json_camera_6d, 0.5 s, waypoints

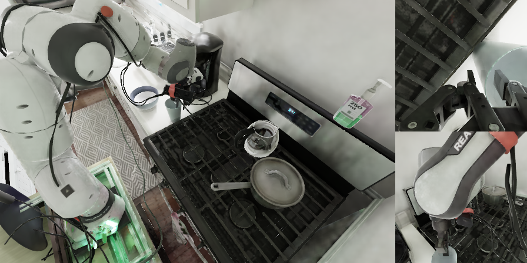R -87 -132 969, -13 59 80, -96 -28 6, 32. Camera 793, 0 -62 -78
{"arm": {"position": [-0.087, -0.132, 0.969], "rotation": [-0.260, 0.758, -0.599, -0.957, -0.284, 0.056], "gripper": 0.032}}

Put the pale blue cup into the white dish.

{"arm": {"position": [-0.088, -0.132, 0.969], "rotation": [-0.262, 0.757, -0.599, -0.957, -0.286, 0.057], "gripper": 0.000}}
